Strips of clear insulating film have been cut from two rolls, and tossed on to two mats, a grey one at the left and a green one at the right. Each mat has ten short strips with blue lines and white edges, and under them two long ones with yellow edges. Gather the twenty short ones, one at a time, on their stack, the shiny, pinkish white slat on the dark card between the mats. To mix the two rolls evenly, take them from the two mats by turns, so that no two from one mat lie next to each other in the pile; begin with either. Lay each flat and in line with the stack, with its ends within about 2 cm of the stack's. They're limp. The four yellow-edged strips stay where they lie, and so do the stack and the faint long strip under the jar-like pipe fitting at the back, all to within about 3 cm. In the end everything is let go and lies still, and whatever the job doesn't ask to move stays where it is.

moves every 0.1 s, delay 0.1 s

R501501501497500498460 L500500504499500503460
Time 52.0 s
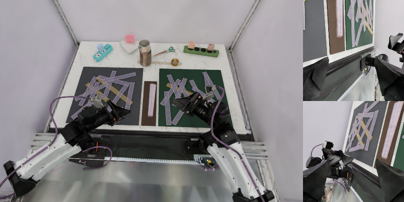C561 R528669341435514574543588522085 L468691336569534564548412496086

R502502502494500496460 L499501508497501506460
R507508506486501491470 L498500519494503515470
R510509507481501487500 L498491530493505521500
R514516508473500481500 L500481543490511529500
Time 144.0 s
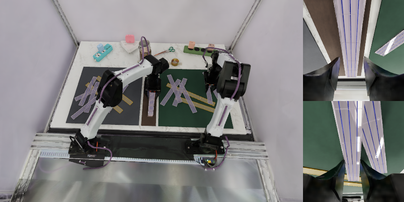C561 R590719388501600498600499495027 L501712372498600498600501493044

R499501500500500501493
hold
L501495500
L500490501
R499496500 L499479501
R499491500 L498471501
R499476500 L486475500500503500500
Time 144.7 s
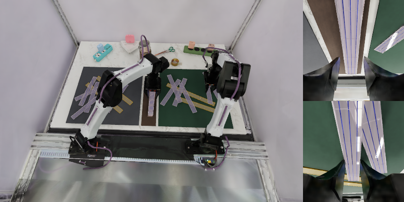C561 R590719388501600498600499495027 L501707372499600499600501493044

R499461500 L474483499499506501500
R498442501 L452492499499510501500
R498427501 L436496502499513501500
R487426495 L423500506500516500500
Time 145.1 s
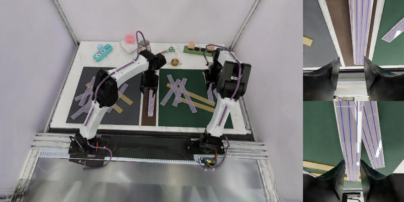C561 R590712389501600498600499495027 L490703369497600496599503486044

R476429488 L420501511502520497500
R456443478 L419506512503522497500
R441455475 L420509511503524497500
R427466472501504501490 L431512511503523497500
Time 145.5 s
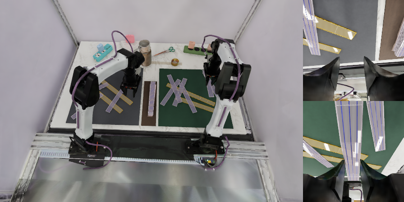C561 R580699388501600499600499499027 L463701370497600495596501473044

R419476468500506501490 L441514511503522498500
R416482467500508501504 L460514510503518498500
R416484470501509501500 L473513508502514499500
R417485471501510501490 L487510507502510499500
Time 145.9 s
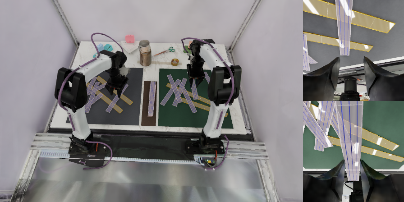C561 R553697380502600497600498503027 L447703371499600496591500458044

R418485473502511502490 L494508506502506499500
R423486475502511502504 L497507504501503499500
R427487478502511502500 L497506503
R441488485502511502490 L497506503
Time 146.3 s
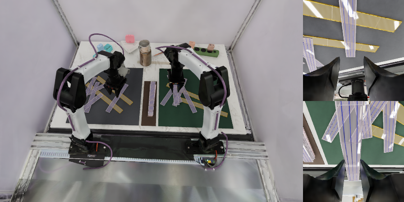C561 R528697372502600498600498502027 L446704372499600498589500454044

R452490491501511501490 L497506502
R472492494500510500504 L498505502
R485492497500509500500 L499504501
R495490499500507500490 L500502501
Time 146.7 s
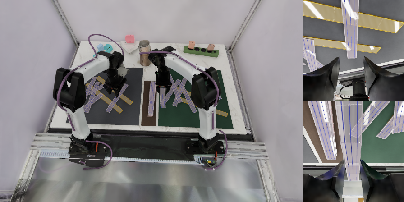C561 R515697369501600499600499498027 L445705373499600498589500454044

R499488501500506500490 L500502500
R499488501500504500504 L500502499
R500488501500504500500 L500502499
R500488500500503500490
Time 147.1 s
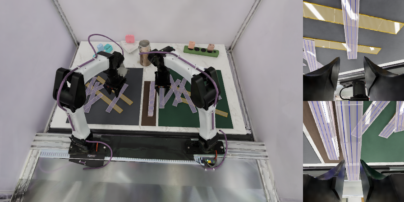C561 R514697369501600499600499496027 L445705373500600498589500454044

R500489500500503500490
R501490500500503500504
R501494499
R502497499500501500490
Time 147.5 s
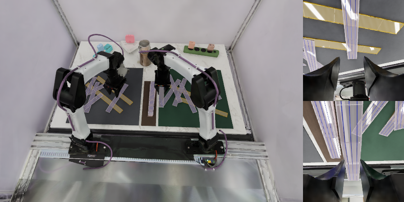C561 R514695369501600499600499493027 L445705373500600498589500454044

R501498499
R500499501500500501504
hold
R496499501501500501490 L500505499
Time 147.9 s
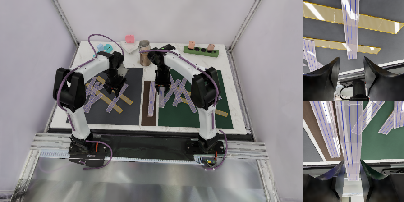C561 R514695369501600499600499493027 L445705373500600498589500454044

R492499501 L500509499
R480500502501500500504 L500518499
R469502503 L501525500500499500500
R462509502500501500490 L501528502500498500500
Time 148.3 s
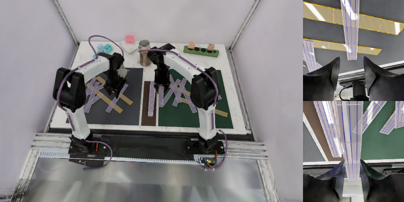C561 R510693370500600501600500492027 L445708372499600498589499454044

R464517499 L502528503
R476522498498502498504 L502523505
R485524500 L502518505
R492526501500502500490 L502513504
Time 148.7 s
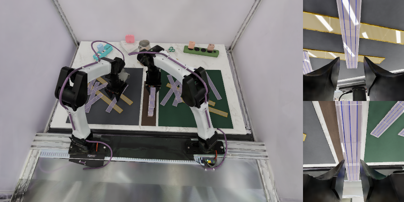C561 R502698369501600498600499492027 L445715372499600497589499454044

R495529502 L502511503
R496533501501500500504 L501510502
R496532502 L501509501
R495527504502500501490 L501509501
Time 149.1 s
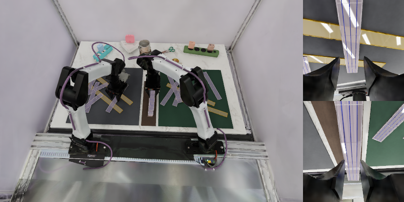C561 R501704369502600498600498491027 L445717373500600498589500454044

R496525503 L500508500
R497522501500500500504 L501507500
R498518501 L500507500
R498515501500499500490 L500506500
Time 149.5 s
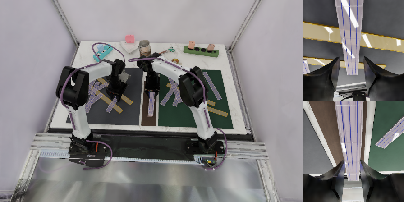C561 R501708370501600499600499491027 L445718373500600498589500454044

R499513500 L500506499
R500512499500499500504 L500505499
R500512498 L500504499
R500511498499499499490 L500504499
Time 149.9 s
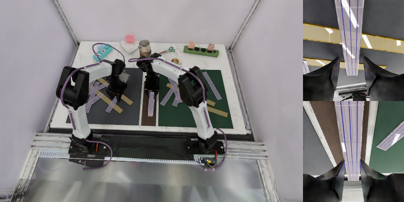C561 R500709370500600499600500491027 L445718373500600499589500454044

R500509499 L500504499
R499506500500499500504 L500504499
R500504499 L500503499
R500502499500500500490
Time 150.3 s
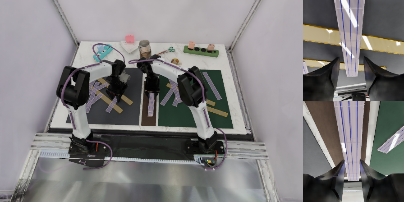C561 R500711370501600499600499491027 L445719373499600498589500455044

hold
R499498500500500500504
R500498499
R500498500500500500490
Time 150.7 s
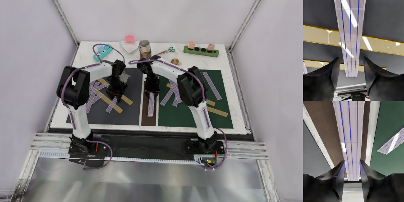C561 R500712370501600499600499491027 L445719373499600498589500455044

hold
R500498500500500500504
hold
R500498500500500500490
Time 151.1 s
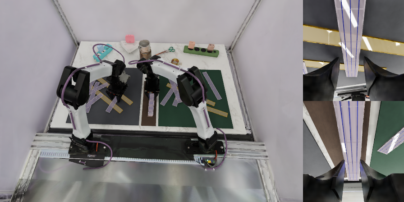C561 R500712370501600499600499491027 L445719373499600498589500455044

R499498501
R499498501501500500504
hold
R499498501501500500490
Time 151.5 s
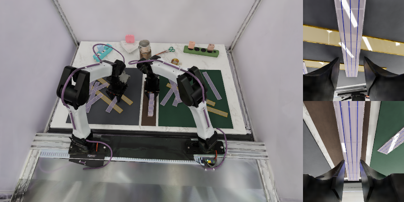C561 R500712370501600499600499491027 L445719373499600498589500455044

R500498501
R500498501501500500504
R500499502
R500499501500500500490
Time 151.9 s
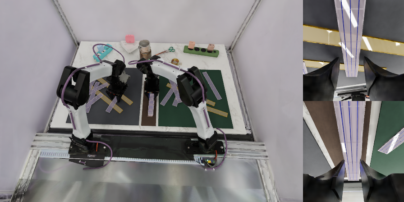C561 R500712370501600499600499491027 L445719373499600498589500455044

R500499502500500500518 L501499500500500500476
R500499501500500500518 L500499500500500500476
R501500500500500500516 L500499500500500500482
R502501499 L500499500500500500494
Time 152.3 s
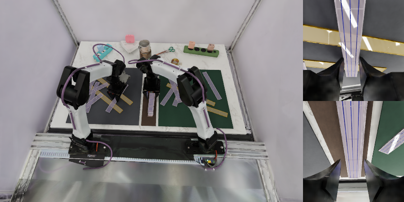C561 R500711370500600500600500491044 L445719373499600498589499455027

R502501499 L500499500500500500494
R502501499 L501499500501500500493
R502501499 L501499501
R502496499 L500500501501500500504
R502491499
R503481500 L500494500
R503471501 L500489500500500500490
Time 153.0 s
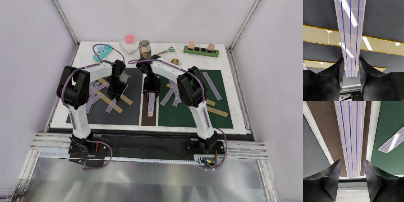C561 R500710370501600499600499491044 L445719373499600498589500455027

R513473505501499500500 L500474500
R525479506500498500500 L501460501501500500504
R545485511500495500500 L502441502
R562487517501494501500 L504427504
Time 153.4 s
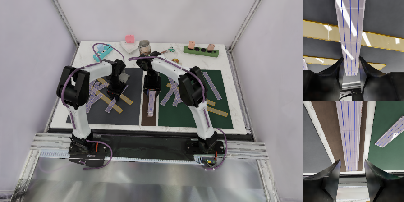C561 R504706371501600498600498493044 L445715372499600496589499455027

R577488521501491501500 L514428501502496500490
R583490524502489502500 L522435495501493500490
R583492527503486502500 L540455489498488501504
R584495526503485502500 L555470485497484501500
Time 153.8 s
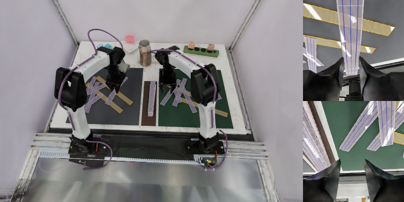C561 R529703377502600495600498496044 L451696376501600501592500460027

R583496527504484502500 L570485485497479502500
R583496527504483502500 L578497487496475502490
R584496527504483502500 L571502489496475502490
R584495528504483502500 L562501492498476502504
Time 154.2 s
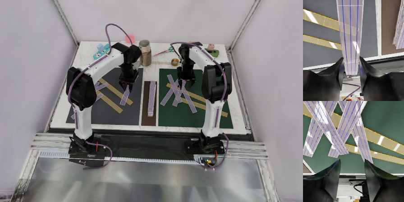C561 R556704384501600495600499505044 L474694372500600500597500474027

R584497531504483501500 L542498494499480501500
R583502533503483501500 L527495496499484501500
R576511526500483500500 L513495497499489501490
R569515519498484500500 L507495498499493501490
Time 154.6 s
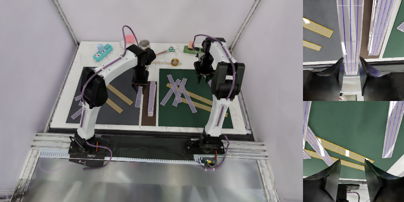C561 R582703395500600501599500514044 L485695371500600499599500490027

R552513513498486500500 L504496498500497501504
R539509511499488500500 L503496498
R523505507500491500500 L504496499500500500490
R513503504500494501500 L503496499
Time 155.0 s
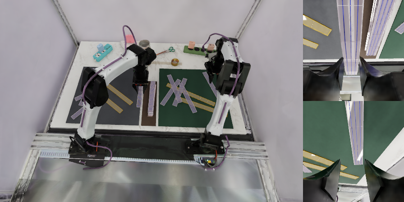C561 R597706398500600499597500523044 L485695371499600499600501493027

R505502501499496501500 L503496499500500500504
R503501501 L502498499
R502502502 L501500498500501501490
R502502501
